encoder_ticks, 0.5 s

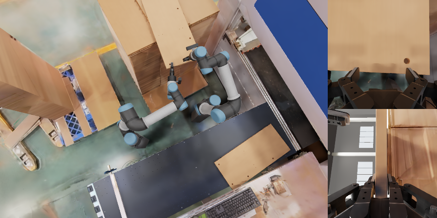R joints -213 -73 71 2 30 -90, -403 157 482, -91 42 0, 0 0 -100, 18. L joints -238 -111 83 -83 -93 6, -372 307 542, -34 3 -94, 6 100 1, 85. Camera 196 -194 1941, -18 8 -98, 42 91 0
-379,1221,2853,2073,2391,1024,18,-658,791,2996,1107,995,2118,85

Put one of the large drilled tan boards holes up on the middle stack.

-363,1245,2819,2080,2401,1022,0,-658,791,2996,1107,995,2118,85
